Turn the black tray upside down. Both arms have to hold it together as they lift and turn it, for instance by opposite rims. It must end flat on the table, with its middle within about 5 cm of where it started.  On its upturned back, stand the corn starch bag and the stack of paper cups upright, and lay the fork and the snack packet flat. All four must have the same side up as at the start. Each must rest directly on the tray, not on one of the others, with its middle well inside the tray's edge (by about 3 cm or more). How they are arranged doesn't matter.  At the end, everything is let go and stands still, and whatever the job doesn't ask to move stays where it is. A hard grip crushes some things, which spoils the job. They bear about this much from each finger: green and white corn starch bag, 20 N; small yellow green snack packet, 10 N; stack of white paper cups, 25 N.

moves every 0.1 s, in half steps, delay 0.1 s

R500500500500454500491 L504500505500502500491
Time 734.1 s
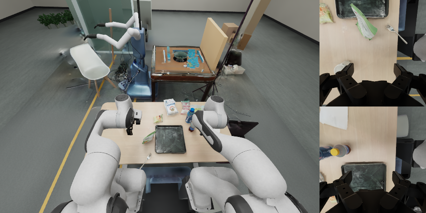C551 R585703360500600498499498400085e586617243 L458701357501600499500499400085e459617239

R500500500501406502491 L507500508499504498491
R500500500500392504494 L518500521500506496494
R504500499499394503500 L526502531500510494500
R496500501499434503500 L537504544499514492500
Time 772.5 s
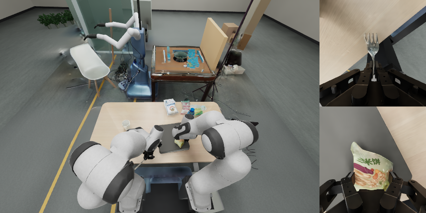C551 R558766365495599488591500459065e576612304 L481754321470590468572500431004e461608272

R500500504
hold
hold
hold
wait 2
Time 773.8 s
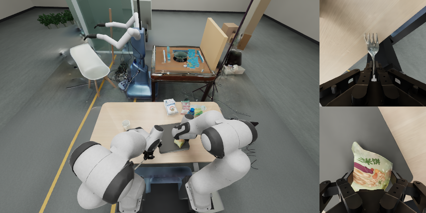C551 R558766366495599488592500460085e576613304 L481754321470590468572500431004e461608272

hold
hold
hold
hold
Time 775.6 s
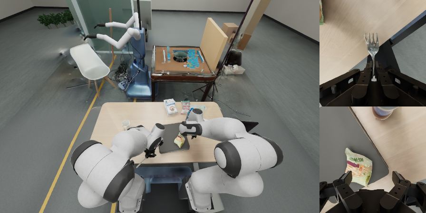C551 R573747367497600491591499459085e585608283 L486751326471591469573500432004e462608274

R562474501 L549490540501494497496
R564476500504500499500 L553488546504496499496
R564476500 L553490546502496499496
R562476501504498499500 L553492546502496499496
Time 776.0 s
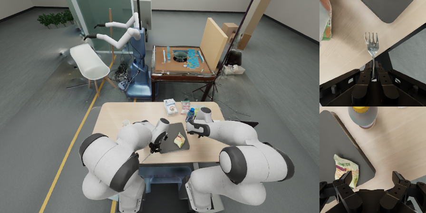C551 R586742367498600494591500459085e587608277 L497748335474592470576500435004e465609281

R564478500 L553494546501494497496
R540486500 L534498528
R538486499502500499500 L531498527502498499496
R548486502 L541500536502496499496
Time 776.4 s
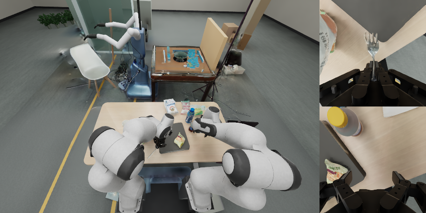C551 R596739367499600495592499460085e589609273 L505747342476592470578500437004e469610288

R570480500504500499500 L560500553504494499496
R544486499 L537502531
R536490500502498499500 L529504528502498499496
R545490501502498499500 L537504536504496499496
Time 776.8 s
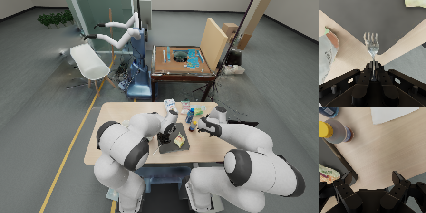C551 R606736367499600497592499460085e590609271 L514747349478593471579500439004e473612296

R571486502504500499500 L558506553
R545490501 L538508533
R530496502 L532512529502496499496
R537498501502500499500 L537516536504494499496
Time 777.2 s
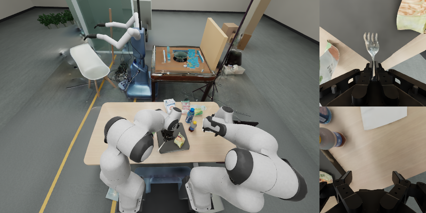C551 R616734368500600498592499460085e590609271 L522748357480594472581500441004e476615303

R556496501 L549522546504496499496
R536498500 L532520529
R507500502 L517520517502498499496
R495500504 L511524513
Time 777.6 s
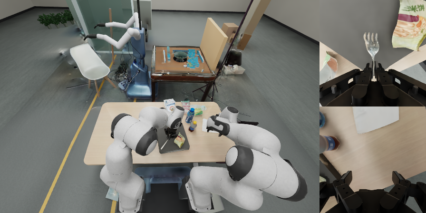C551 R623734368500600499591500460085e591609272 L529752363482595473582500443004e480619310

L517532517502498499496
L516532515502498499496
L510516511
L501512504
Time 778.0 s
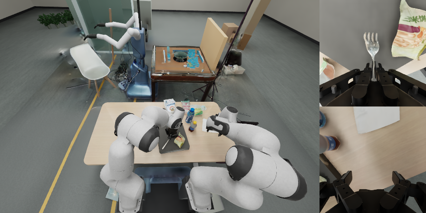C551 R623734368500600499591499460085e591609272 L532757366483595474583499444004e482621313

L499516503
L499522503
L499522503
L501520502
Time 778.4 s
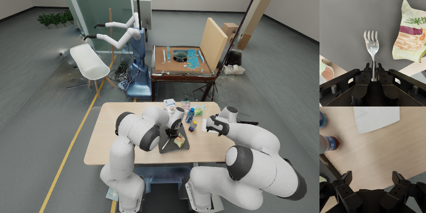C551 R623734368500600499591500459085e591609272 L532759366483595474583499444004e482622314

L501518502
L501514502
L501508502
hold
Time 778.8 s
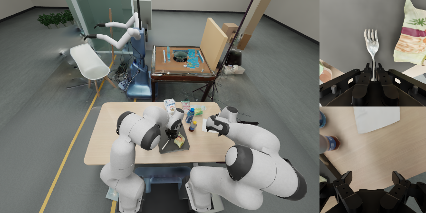C551 R623734368500600499591500460085e591609272 L532761366483595474583499444004e483623315

hold
hold
hold
hold
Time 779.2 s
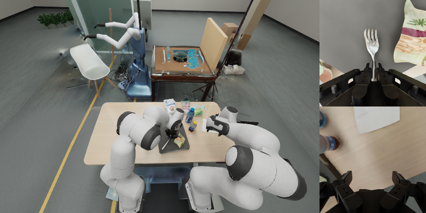C551 R623734368500600499591500460085e591609272 L532762366483595474583500444004e483623315

hold
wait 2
L500500500500500500526
L500500500500500500526
L500500500500500500523
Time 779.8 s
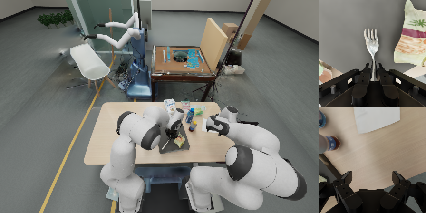C551 R623734368500600499591500460085e591609272 L532762366483595474583500444015e483623316

L497498499500500500515
L497498499500500500507
hold
hold
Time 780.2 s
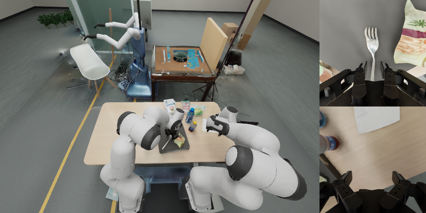C551 R623734368500600499591500460085e591609272 L532762366483595474583500444030e483623316

hold
hold
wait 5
L498472507500500500540
L494444513500500500540
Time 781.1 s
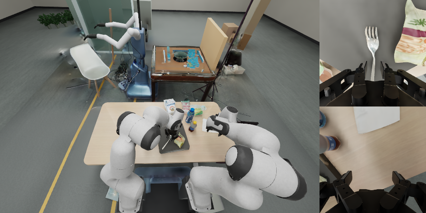C551 R623734368500600499591500460085e591609272 L532761367483595475583500444033e482622314

L480438533502496499540
L469460548501494497540
L464484554501494497536
L461482551503494497527
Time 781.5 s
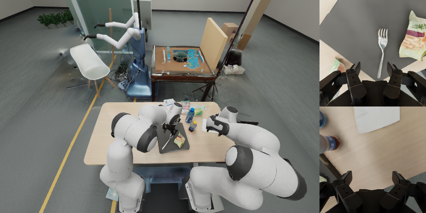C551 R623734368500600499591500460085e591609272 L525751376485596476585500447066e478619311

L463474544506494498519
L453472541506494498510
L446478539503496497500
L444482538503496497500
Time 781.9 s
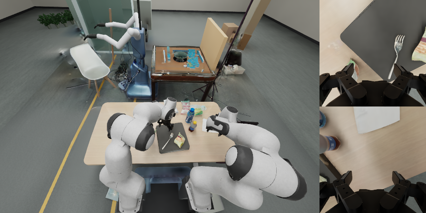C551 R623734368500600499591500460085e591609272 L516745385488597479587500450085e475618311

L444482533503494497500
L445484529505494496500
L441486526505494496500
L439488525506494498500
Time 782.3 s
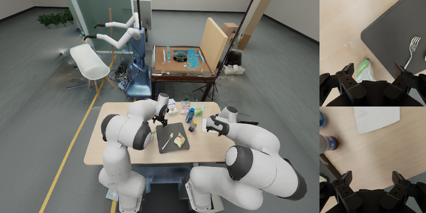C551 R623734368500600499591500460085e591609272 L503742391490598481589500454085e471617309

L438490523506494498500
L437490519506494498500
L434492518505494496500
L432494517505494496500
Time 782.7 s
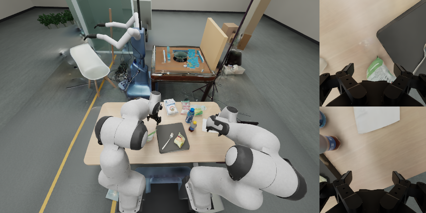C551 R623734368500600499591500460085e591609272 L489739396493598484591500459085e467615307

L433496514505494496500
L436498511506494498500
L436498511506494498500
L433500510506494498500
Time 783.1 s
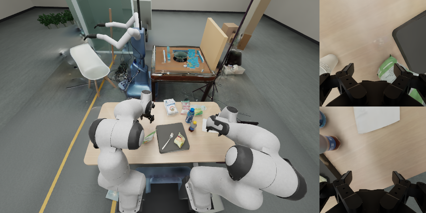C551 R623734368500600499591500460085e591609272 L475738399495599488593500463085e463614305

L433502508506494498500
L434504505506494498500
L434504505505496496500
L434506505507496495500
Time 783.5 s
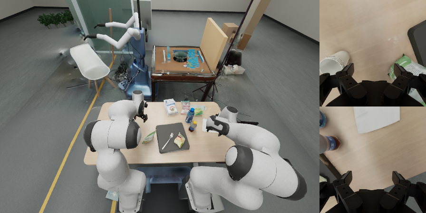C551 R623734368500600499591500460085e591609272 L460739400497600491594500467085e460613304

L431508504508494497500
L434510501506494498500
L435510503506494498500
L438512506506494498500
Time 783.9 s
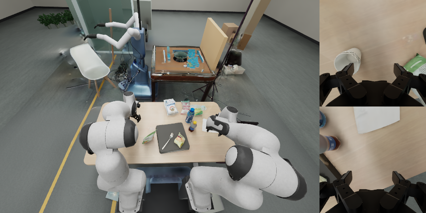C551 R623734368500600499591500460085e591609272 L445740400498600495596500472085e457613304

L446516505504496499500
L461516504504496499500
L470510505
L482506502
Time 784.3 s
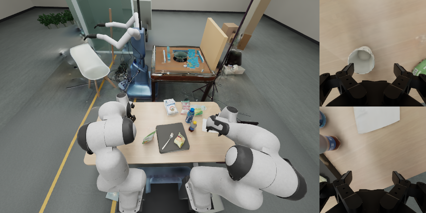C551 R623734368500600499591500460085e591609272 L436743400499600498597500474085e455614305

L486508503502498499500
L487508505
L482510504
L484508504502498499500
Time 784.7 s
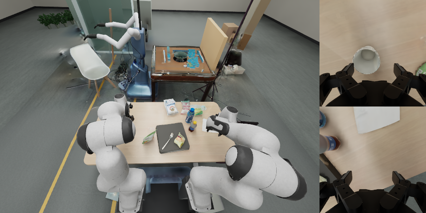C551 R623734368500600499591500460085e591609272 L432744400499600498597500475085e454614306

L487506505
L487506505
L486508503502498499500
L491506505
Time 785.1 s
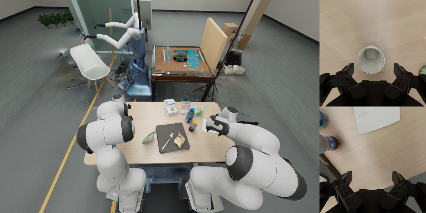C551 R623734368500600499591500460085e591609272 L429745400499600499597501476085e453615307

L497504503
hold
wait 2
L498524501
L496546500
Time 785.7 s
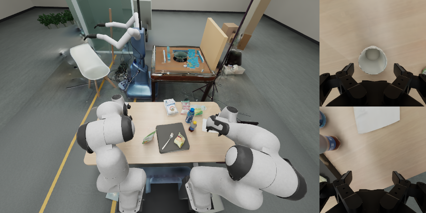C551 R623734368500600499591500460085e591609272 L429746401500600500597500477085e453616309

L496558500
L496548501
L499530503
L501522502
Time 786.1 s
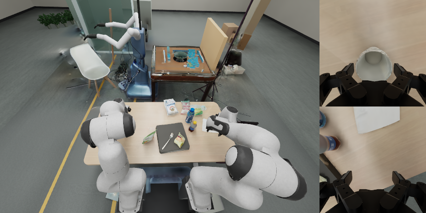C551 R623734368500600499591500460085e591609272 L428756400499600500597501477085e453618314

L501512502
L501504502
L501498502499500498477
L500498500499500498477
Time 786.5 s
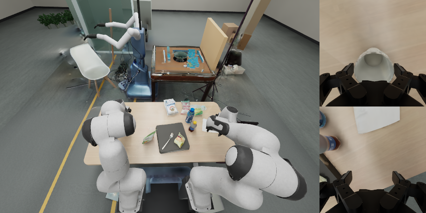C551 R623734368500600499591500460085e591609272 L428758401500600500597500477081e453619316

L500500500500500500481
L500500500500500500490
hold
L501504497
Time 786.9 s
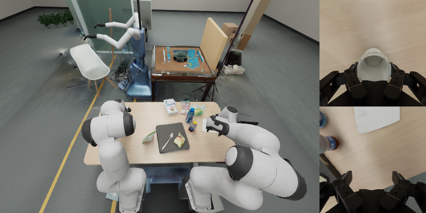C551 R623734368500600499591500460085e591609272 L428758401500600500597500477062e453619315

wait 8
L500484500
L500466500
L500438500
L498420501
L497420499
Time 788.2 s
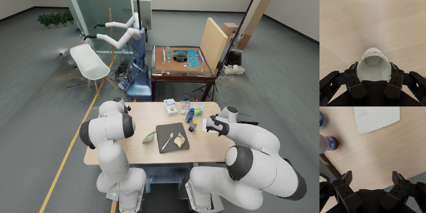C551 R623734368500600499591500460085e591609272 L429748401500600500597500477062e453616310

L497428499
L498460501
L498484501
hold
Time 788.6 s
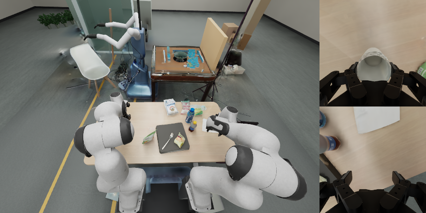C551 R623734368500600499591500460085e591609272 L429739400500600499597500477062e453613304

hold
L496494501
L498494501
L498496501
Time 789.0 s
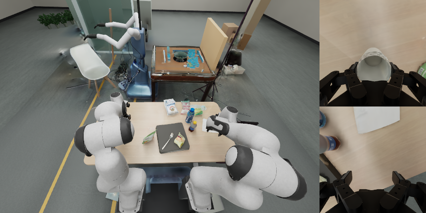C551 R623734368500600499591500460085e591609272 L428740401500600500597500477062e453614304

hold
hold
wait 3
L530494502
L559488504
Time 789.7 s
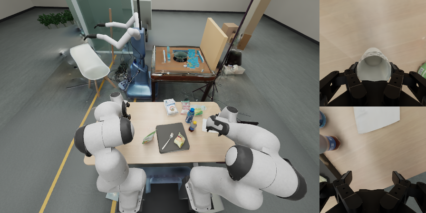C551 R623734368500600499591500460085e591609272 L429739401500600500597500477062e454613303

L556490501
L549492499500502500500
L546494498
L573490501
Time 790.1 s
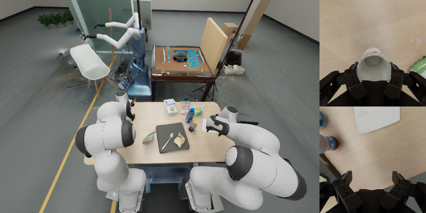C551 R623734368500600499591500460085e591609272 L441737401500600500597500475062e456613302

L551494500
L540496500501502502500
L545494501
L575490500
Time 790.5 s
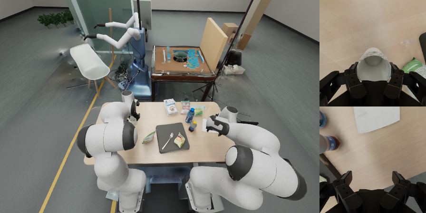C551 R623734368500600499591500460085e591609272 L453735402500600500597500474062e458612300

L552494498
L540498498
L547496500500502500500
L577494500
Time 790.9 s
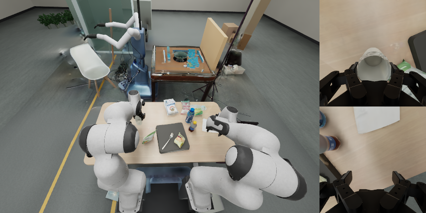C551 R623734368500600499591500460085e591609272 L464734402500600500596500473062e460612299

L553494500
L539496501
L548496502
L577496501500502500500
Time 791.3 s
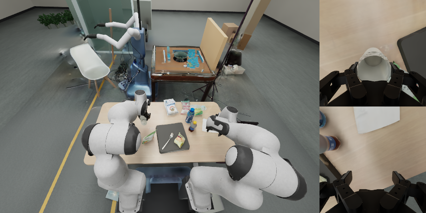C551 R623734368500600499591500460085e591609272 L476733402500600500596500473062e462612299

L554498502
L539500503
L546500502
L577498501500502500500
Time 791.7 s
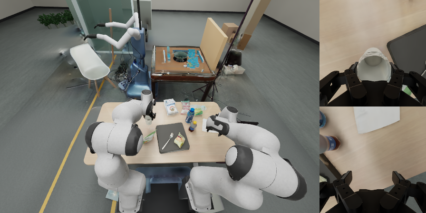C551 R623734368500600499591500460085e591609272 L487732402500600500596500472062e464612300

L556500501
L539500503
L548500502
L577500501500502500500
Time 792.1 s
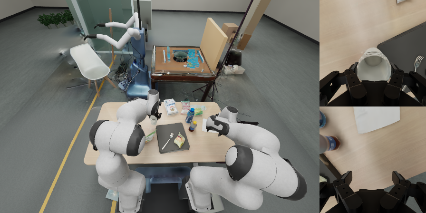C551 R623734368500600499591500460085e591609272 L499731401500600500596500471062e466613302

L556502501
L540502504
L546502504499500498500
L577502501
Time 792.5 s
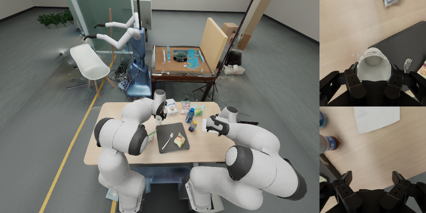C551 R623734368500600499591500460085e591609272 L510731402500600500595500470062e469614304

L555504499
L543504501500502500500
L548504504
L577506501
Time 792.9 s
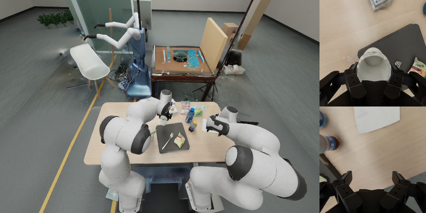C551 R623734368500600499591500460085e591609272 L522732401500600500595500469062e472616307

L553508500
L542508504
L548508504500502500500
L577512501
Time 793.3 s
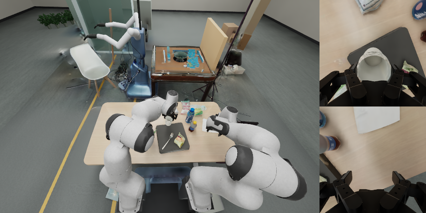C551 R623734368500600499591500460085e591609272 L534733401500600500595500468062e476618310

L555512499
L540514504
L544518505
L569524502500502500500
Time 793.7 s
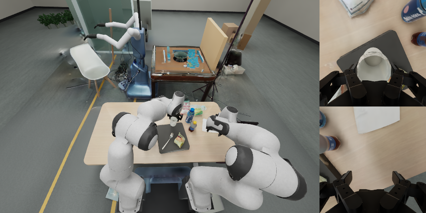C551 R623734368500600499591500460085e591609272 L545736401500600500595500468062e481622314

L551520500
L525520504
L515522505
L529530502
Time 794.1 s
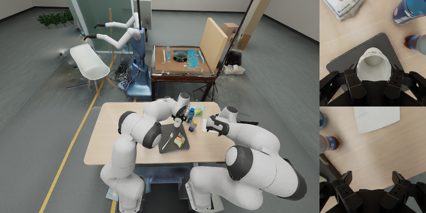C551 R623734368500600499591500460085e591609272 L552740401500600500594500467062e485625318

L530528502
L516514503
L503512503
L501514502
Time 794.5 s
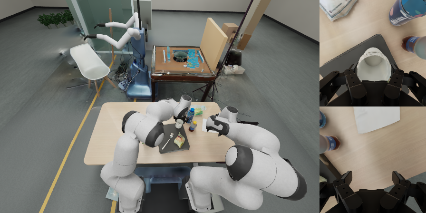C551 R623734368500600499591500460085e591609272 L556744401500600500594500467062e487628321

L503520501
L503518501
L501516502
L501516502
